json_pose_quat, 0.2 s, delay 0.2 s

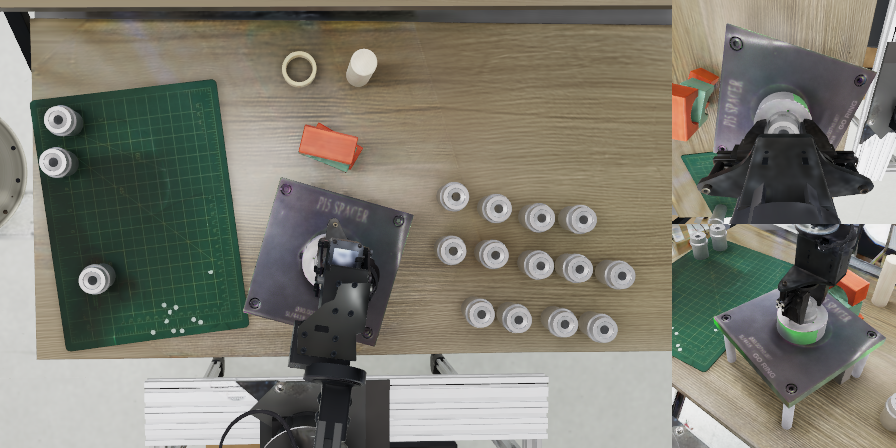R 233 -28 126, -1 1 -100, -100 1 1, 31. Camera 311 2 866, -5 -5 -100, -1 -100 5
{"arm": {"position": [0.233, -0.028, 0.126], "rotation": [0.001, 0.704, -0.710, -0.006], "gripper": 0.031}}

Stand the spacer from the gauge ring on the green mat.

{"arm": {"position": [0.236, -0.029, 0.144], "rotation": [-0.008, 0.703, -0.711, 0.006], "gripper": 0.000}}
